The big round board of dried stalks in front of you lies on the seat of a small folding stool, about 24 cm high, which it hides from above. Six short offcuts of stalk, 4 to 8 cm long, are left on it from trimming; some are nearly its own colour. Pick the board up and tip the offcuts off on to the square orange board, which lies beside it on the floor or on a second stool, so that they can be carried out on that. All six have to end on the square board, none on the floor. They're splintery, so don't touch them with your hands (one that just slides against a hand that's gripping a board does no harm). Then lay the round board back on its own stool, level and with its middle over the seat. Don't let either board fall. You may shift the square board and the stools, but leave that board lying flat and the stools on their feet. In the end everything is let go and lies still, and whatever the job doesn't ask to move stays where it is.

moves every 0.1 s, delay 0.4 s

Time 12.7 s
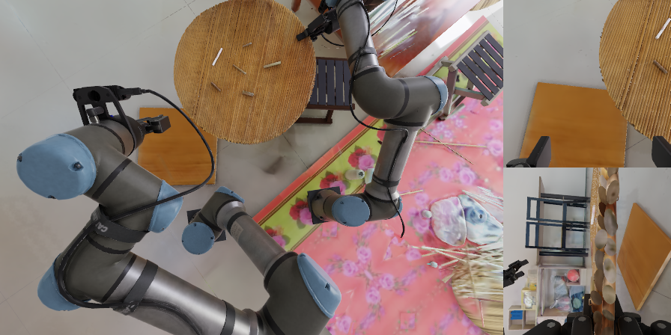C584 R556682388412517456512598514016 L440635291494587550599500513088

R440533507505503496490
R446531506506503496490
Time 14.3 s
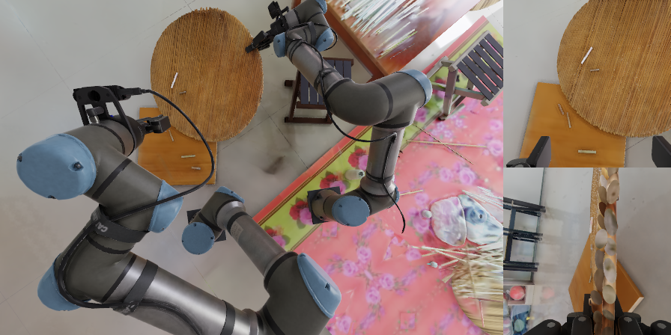C584 R510703389415542467530589534016 L440635291494587550599500513088

R496486496
R497492498
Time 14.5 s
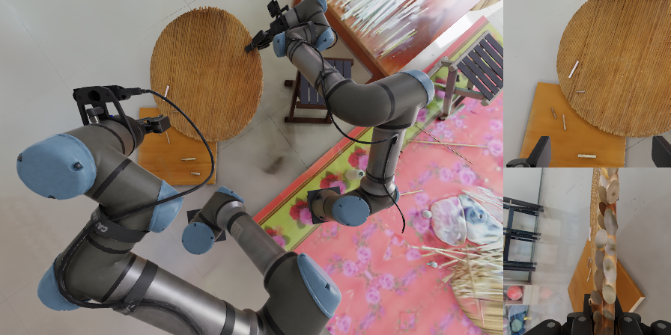C584 R509701388416543468531588536016 L440635291494587550599500513088

R499497500
R500497500
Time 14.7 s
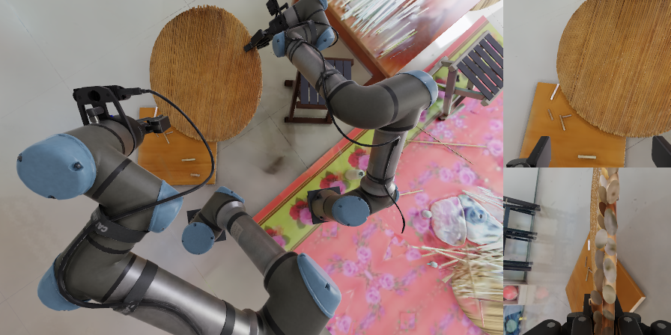C584 R508698387416545469533587538016 L440635291494587550599500513088

R500497500
R499497500
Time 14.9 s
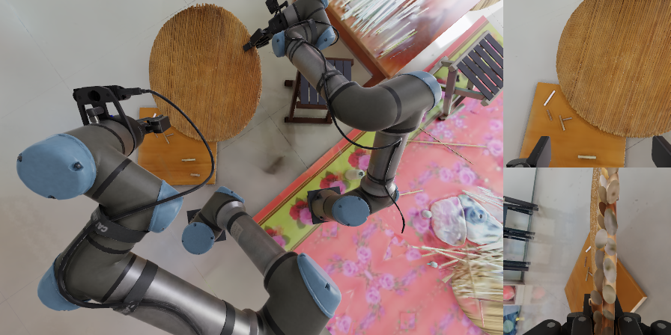C584 R508696386417546469534586539016 L440635291494587550599500513088

R499497500
R500497500
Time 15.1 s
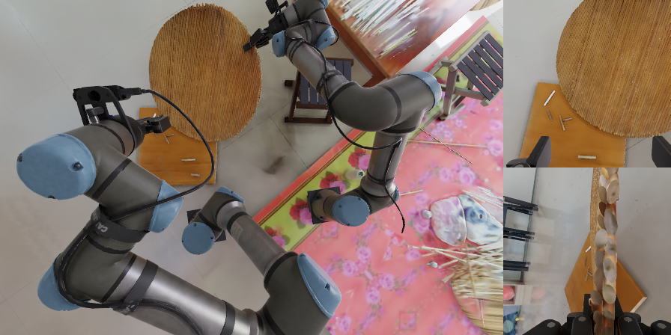C584 R508696386417547469534586539016 L440635291494587550599500513088

R500498500
hold
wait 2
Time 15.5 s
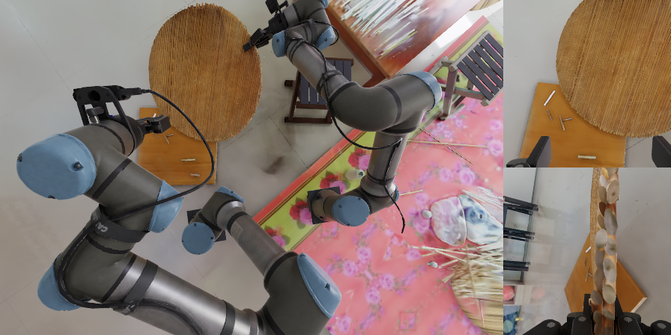C584 R508696386417546469534586539016 L440635291494587550599500513088

R505497500
R510493500
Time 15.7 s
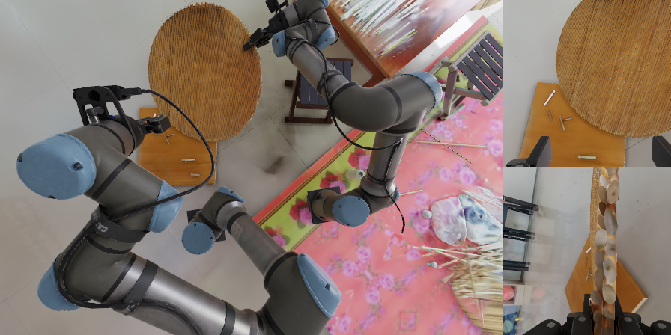C584 R508695386417546469533586539016 L440635291494587550599500513088

R523485499500501500490
R532480498500501501490
R549474496499502502490
R559471496498503503490
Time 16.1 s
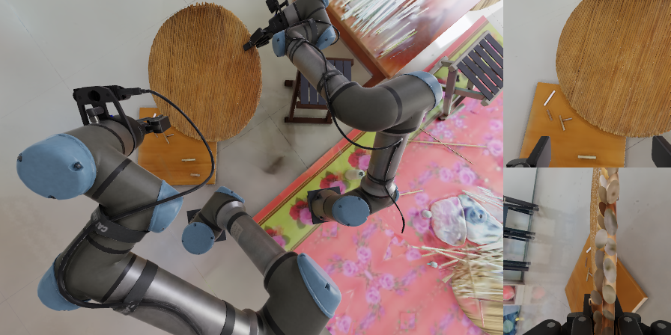C584 R508695386417546469533586539016 L440635291494587550599500513088

R570472495496504504490
R573475495495504505490
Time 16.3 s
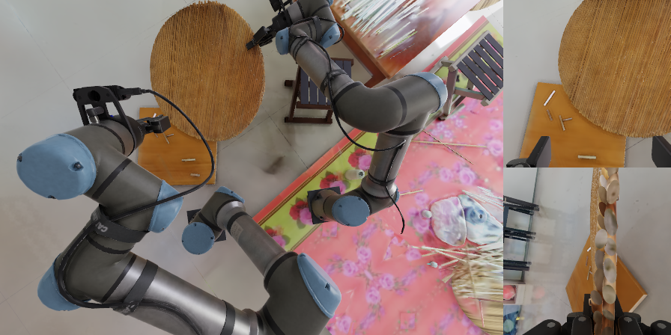C584 R512692386417546470533586539016 L440635291494587550599500513088

R576482494494505506490
R577487494494505507490
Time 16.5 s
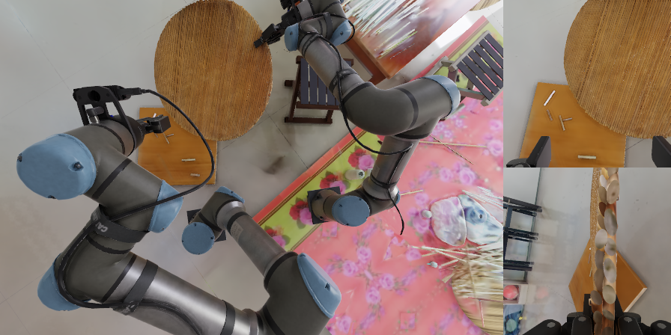C584 R521687385416545470533586538016 L440635291494587550599500513088

R577492493494506508490
R577496493494506508490
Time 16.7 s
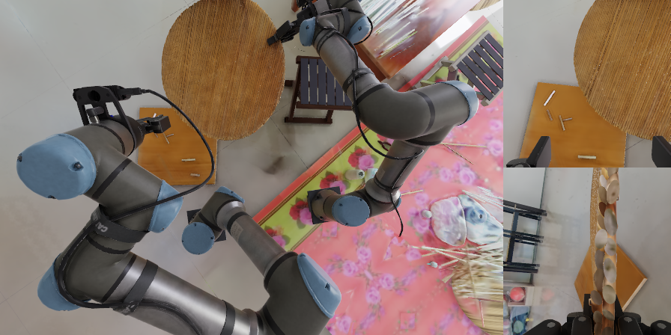C584 R534682384414542471531588535016 L440635291494587550599500513088

R577501491493507508490
R577504490493507509490
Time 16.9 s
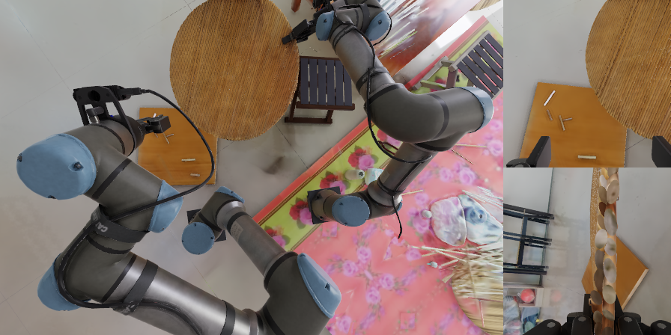C584 R548679383411538473529591531016 L440635291494587550599500513088

R576510487492508509490
R576511487493508509490
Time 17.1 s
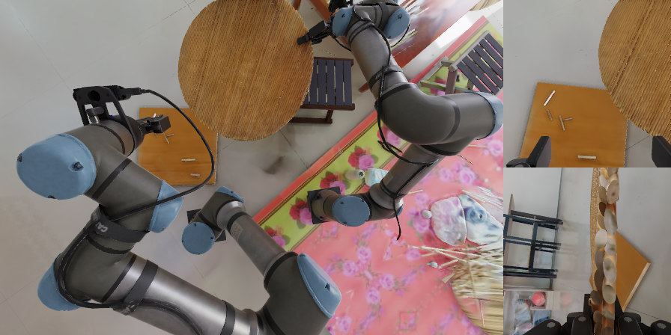C584 R561677381409532474525593526016 L440635291494587550599500513088

R575513484493509509490
R575513482493509509490
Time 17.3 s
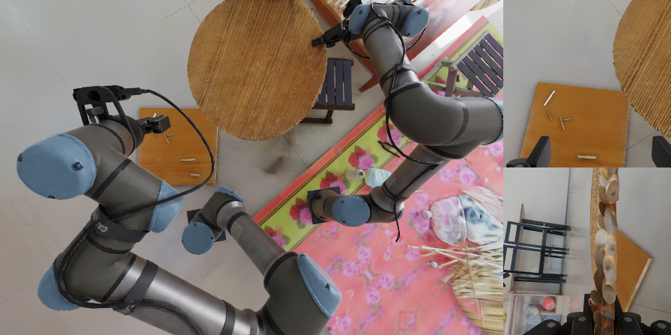C584 R575677380406526477521595521016 L440635291494587550599500513088

R574514479493509509490
R575513478494510508490
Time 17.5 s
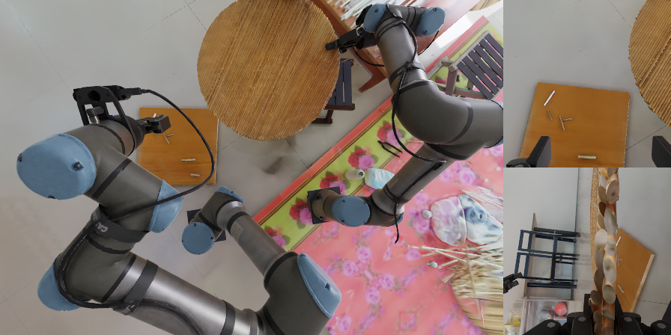C584 R589678377404520481517597516016 L440635291494587550599500513088

R573513476496511508490
R572512474496511507490
